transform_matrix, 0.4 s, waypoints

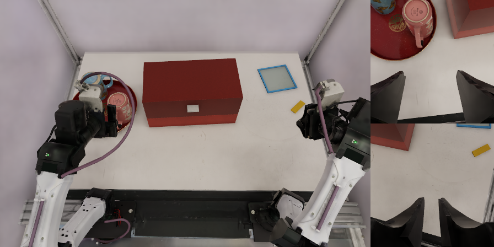R 212 -333 307, 79 22 -57, 27 -96 1, 22. L 227 279 283, 83 -8 -55, -10 -99 -1, 72. Camera -174 9 981, 49 2 -87, 1 -100 -1
right matrix: 0.544 0.271 0.794 0.212 0.164 -0.962 0.216 -0.333 0.823 0.013 -0.568 0.307; gripper: 0.022
left matrix: 0.542 -0.103 0.834 0.227 -0.067 -0.995 -0.079 0.279 0.838 -0.013 -0.546 0.283; gripper: 0.072

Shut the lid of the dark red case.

right matrix: 0.545 0.272 0.793 0.212 0.163 -0.962 0.218 -0.332 0.823 0.011 -0.568 0.307
left matrix: 0.532 -0.269 0.803 0.212 -0.150 -0.963 -0.223 0.315 0.833 -0.002 -0.553 0.306
